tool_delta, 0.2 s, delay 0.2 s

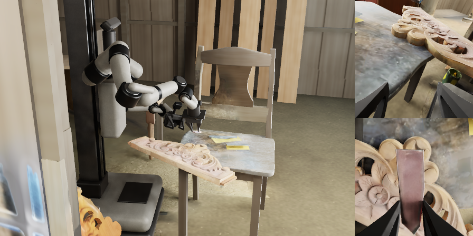R 83 688 1734, 10 96 26, 98 -4 -22, 26. L 4 786 2004, 31 20 -93, -91 -23 -35, 57. Camera 827, 0 34 94, 100 0 0

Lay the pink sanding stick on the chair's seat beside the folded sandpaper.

R508472490507497487493 L537514550482500515499
